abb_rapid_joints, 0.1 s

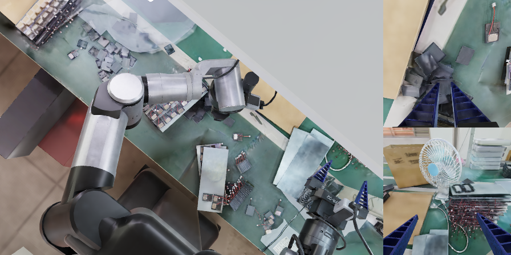R joints 10 -20 5 -136 -9 41 -81, 442 -221 240, 96 14 -25, 15 -99 2, 103. L joints -58 39 -59 -73 71 78 106, 380 148 26, -9 -12 -99, -85 -50 14, 22. Camera 264 170 1228, 1 0 -100, 64 -77 0
T_ROB_R: MoveAbsJ [9.8,-20.1,4.6,-135.8,-9.4,40.7,-81.2], vmax, fine, tool0;
T_ROB_R: g_MoveTo 103.4;
T_ROB_L: MoveAbsJ [-58.3,39.2,-58.6,-73.0,70.7,77.8,106.4], vmax, fine, tool0;
T_ROB_L: g_MoveTo 21.7;

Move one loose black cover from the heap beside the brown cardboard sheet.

T_ROB_L: MoveAbsJ [-58.8,39.4,-58.4,-73.6,71.0,78.3,106.0], vmax, fine, tool0;
T_ROB_L: g_MoveTo 12.4;
